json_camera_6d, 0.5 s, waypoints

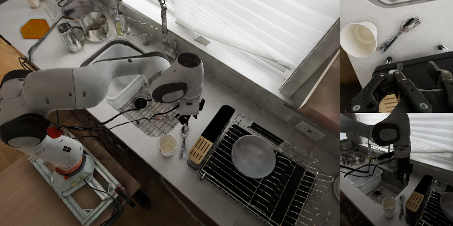R 87 29 916, 9 54 83, 77 -57 29, 42. Camera 1042, 0 -45 -89
{"arm": {"position": [0.087, 0.029, 0.916], "rotation": [-0.635, -0.614, 0.468, 0.767, -0.571, 0.292], "gripper": 0.042}}

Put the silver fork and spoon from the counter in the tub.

{"arm": {"position": [0.066, 0.042, 0.971], "rotation": [-0.014, -0.746, 0.665, 0.999, -0.030, -0.014], "gripper": 0.042}}
